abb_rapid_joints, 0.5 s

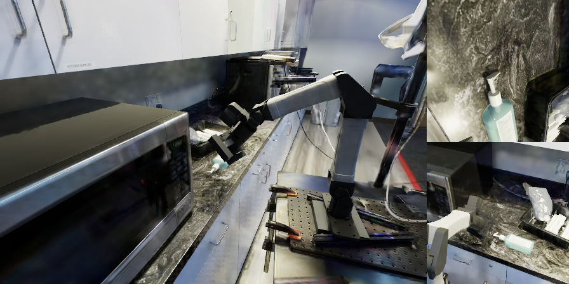R joints -5 93 67 -27 10 -73, 401 -106 114, 57 -23 -79, 71 -35 61, 63. Camera 247 620 500, 25 -87 -41, -96 -27 -1
MoveAbsJ [-4.9,93.1,67.0,-27.5,10.2,-72.9], vmax, fine, tool0;
g_MoveTo 62.5;

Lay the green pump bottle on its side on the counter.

Stop;
